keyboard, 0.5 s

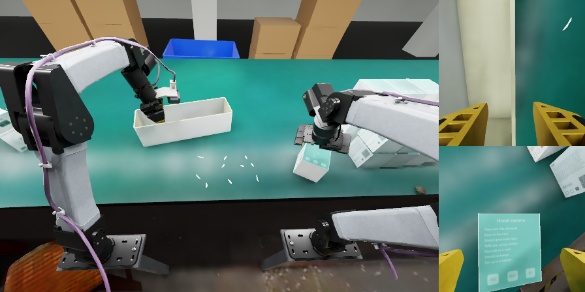R 349 416 364, 43 85 30, 84 -26 -48, 93. L -210 402 489, 23 97 7, 27 1 -96, 41. Camera 546, 1 76 65, 100 -2 0

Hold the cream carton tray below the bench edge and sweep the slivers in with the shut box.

R> w1 L> x1
